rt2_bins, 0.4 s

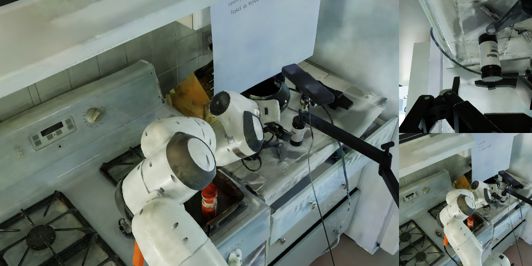R 450 -626 149, -5 -74 -67, 100 -8 2, 72. Camera -201 274 1095, 57 -49 -66, -66 -75 -1

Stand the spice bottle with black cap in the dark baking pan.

0 132 90 122 133 127 126 50
